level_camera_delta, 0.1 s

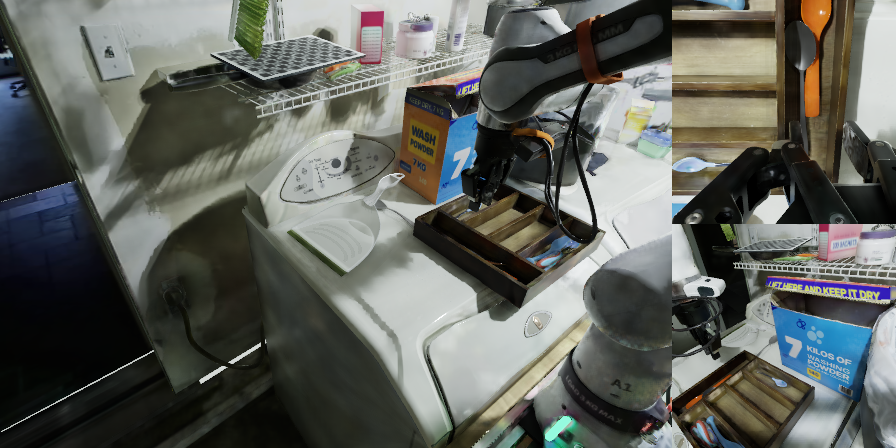R 293 424 659, 1 100 1, -81 1 -59, 37. Camera 569, 0 59 81, 100 0 0

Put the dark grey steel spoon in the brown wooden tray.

R498492497499500501516
